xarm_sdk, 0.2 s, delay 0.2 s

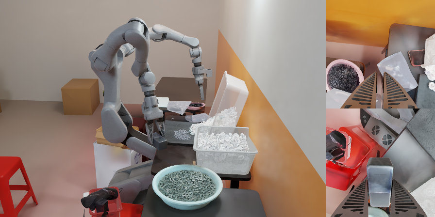R 304 -282 94, 20 -27 -94, 81 59 0, 64. L 557 384 125, 17 -6 -98, 9 -99 8, 17. Camera 492 -1764 819, -10 93 -34, 99 10 0
right.set_servo_cartesian([304.4, -282.4, 93.6, 179.9, 20.0, 126.3])
right.set_gripper_position(455)
left.set_servo_cartesian([556.7, 384.3, 125.4, 175.6, -9.6, 5.8])
left.set_gripper_position(121)

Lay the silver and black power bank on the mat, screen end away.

right.set_servo_cartesian([371.7, -202.8, 88.3, 180.5, 20.5, 139.9])
right.set_gripper_position(382)
left.set_servo_cartesian([556.7, 384.3, 125.3, 175.6, -9.6, 5.8])
left.set_gripper_position(126)
